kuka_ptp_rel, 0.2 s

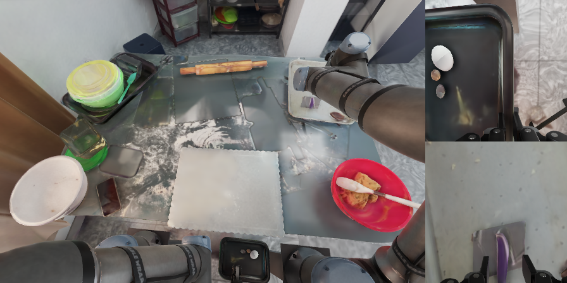R joints -87 -123 -90 -43 84 20, 726 -404 85, 24 -10 -97, -31 -95 2, 39. L joints -173 -101 -149 -19 100 7, -47 -47 -31, 17 0 -98, -98 0 -17, 12. Camera 70 4 773, 47 9 -88, 9 -99 -5

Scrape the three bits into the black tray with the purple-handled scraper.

R: GRIP(39.1)
L: PTP_REL {A1 -0.07, A2 7.61, A3 2.09, A4 -9.70, A5 0.00, A6 -0.07}
L: GRIP(0.1)
